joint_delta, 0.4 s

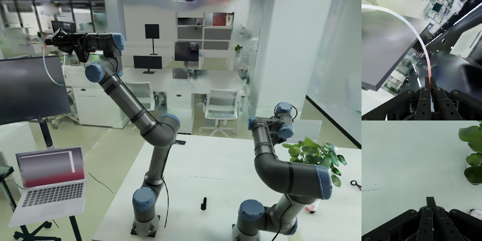R joints -94 -68 -110 -74 89 2, 399 -448 360, 31 -4 -95, -13 -99 0, 0. L joints -4 -76 -53 -51 108 234, 81 671 990, -24 97 0, -56 -14 82, 3. Camera -836 -41 1103, 89 13 -44, 14 -99 0

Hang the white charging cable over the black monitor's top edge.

R500500500500500500501 L552488509503458500497
